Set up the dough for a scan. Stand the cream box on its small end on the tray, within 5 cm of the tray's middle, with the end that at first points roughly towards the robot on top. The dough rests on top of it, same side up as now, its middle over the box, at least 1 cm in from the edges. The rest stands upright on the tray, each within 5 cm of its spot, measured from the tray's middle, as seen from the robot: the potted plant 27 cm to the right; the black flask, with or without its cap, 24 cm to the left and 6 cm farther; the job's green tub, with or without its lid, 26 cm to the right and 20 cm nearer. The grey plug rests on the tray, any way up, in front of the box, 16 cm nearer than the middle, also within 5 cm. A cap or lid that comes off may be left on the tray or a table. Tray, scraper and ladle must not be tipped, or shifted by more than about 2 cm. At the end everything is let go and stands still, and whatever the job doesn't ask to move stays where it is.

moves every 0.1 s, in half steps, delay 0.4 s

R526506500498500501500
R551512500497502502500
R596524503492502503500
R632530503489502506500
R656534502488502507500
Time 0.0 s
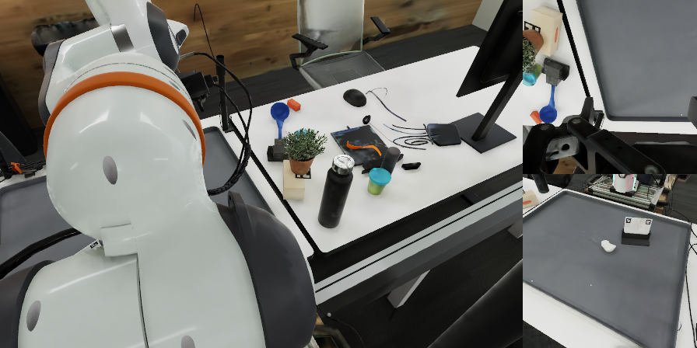C547 R452617409514595528406522474088e479556275

R666538501489502509500
R668540503489502509500
R666542507489500509500
R667542511488500507500
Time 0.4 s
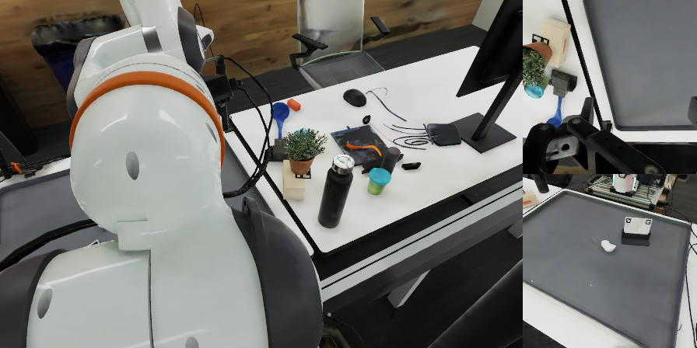C547 R469622409513597522405518476088e481556275

R666540517488500507500
R670536522488502507500
R671534526488502507500
R670534529488502507500
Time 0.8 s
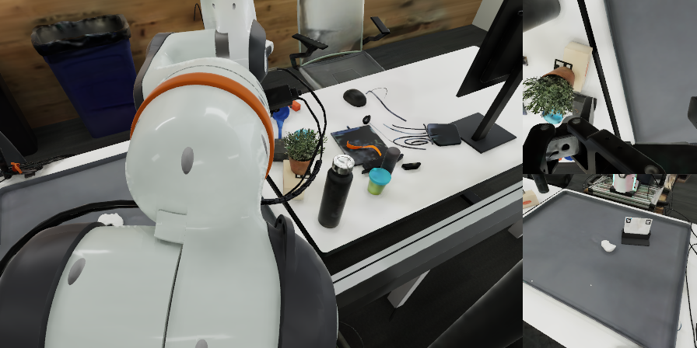C547 R492627407509598516403512477088e483556277

R672534530488502507500
R656532530488502504500
R642528528488502504500
R613520528490500503500
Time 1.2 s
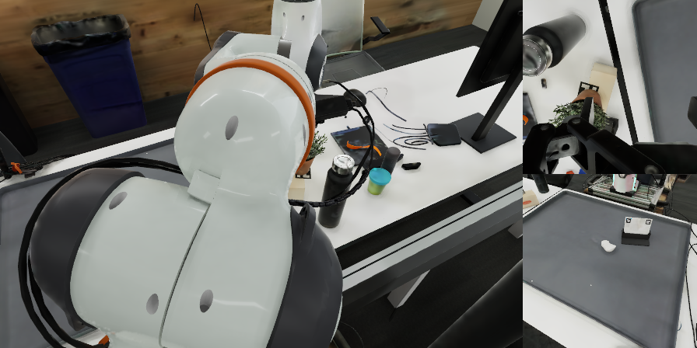C547 R520635407504600509402506479088e485554286

R593514524491500502500
R572506520491500502500
R561502516491500502500
R541498513494498502500
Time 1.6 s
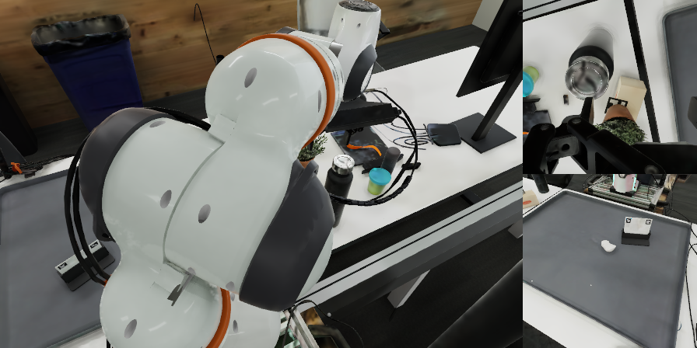C547 R540640408501600505402502481088e485553298

R526494510
R515492509
R508490507
R507490505
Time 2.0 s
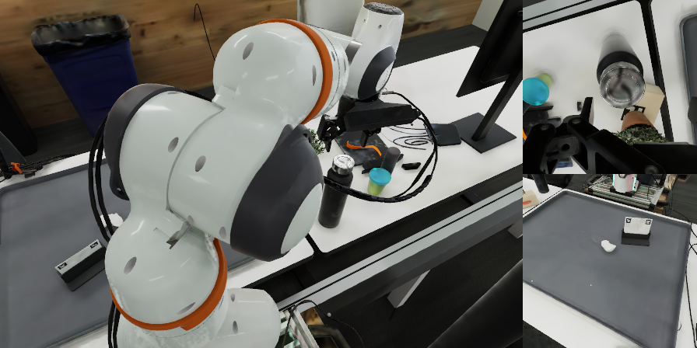C547 R550643410500600501402501482088e485554309

R507490505
R508492504
R507496502
R504500502
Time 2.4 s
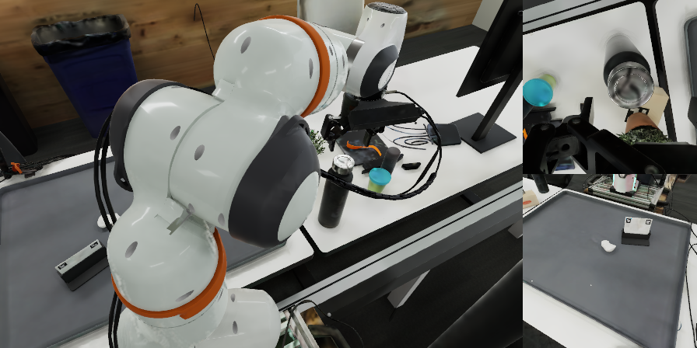C547 R551643410501600500402501481088e484555312

hold
hold
hold
hold
